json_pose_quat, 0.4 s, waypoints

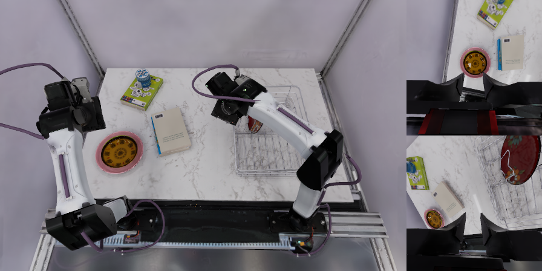R 323 -37 218, 56 1 -83, -34 -91 -24, 35. L 261 393 261, 64 14 -75, 21 -98 0, 49. Camera -172 16 928, 51 2 -86, 1 -100 -2
{"right": {"position": [0.323, -0.037, 0.218], "rotation": [0.069, -0.934, 0.205, -0.285], "gripper": 0.035}, "left": {"position": [0.261, 0.393, 0.261], "rotation": [0.037, -0.931, -0.100, -0.349], "gripper": 0.049}}

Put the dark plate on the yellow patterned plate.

{"right": {"position": [0.333, -0.132, 0.203], "rotation": [-0.079, -0.940, 0.151, -0.295], "gripper": 0.036}, "left": {"rotation": [0.037, -0.931, -0.100, -0.348]}}
